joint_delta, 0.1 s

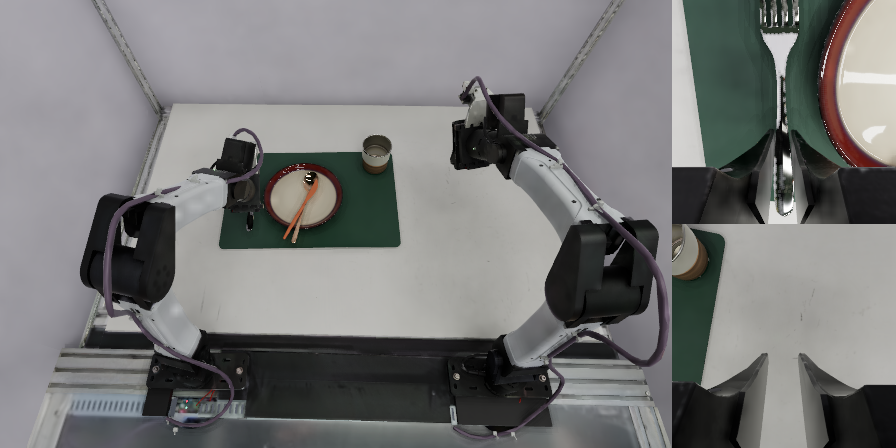R joints 6 96 76 -24 -5 -5, 448 -247 167, 71 16 -69, 23 -97 0, 28. L joints -13 100 59 -16 -9 -13, 386 243 45, 54 4 -84, 6 -100 -1, 11. Camera -117 17 853, 49 1 -87, 2 -100 -1

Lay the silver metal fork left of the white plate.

R500500500500500500501 L505500472555498507489
